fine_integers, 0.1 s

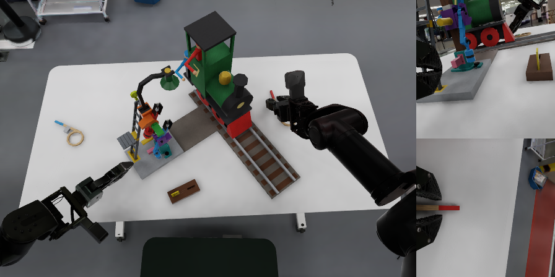R 666 -239 13, 69 14 -71, 22 -98 3, 23. L 409 241 62, 70 -62 -37, -12 40 -91, 0. Camera 161 -12 856, 39 1 -92, 0 -100 -1
66630,-23931,1283,-28286,-3292,-11779,2287,40911,24103,6160,-6740,21038,-12935,0

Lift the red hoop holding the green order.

66618,-23936,1265,-28303,-3287,-11774,1938,40915,24111,6148,-6742,21034,-12931,0
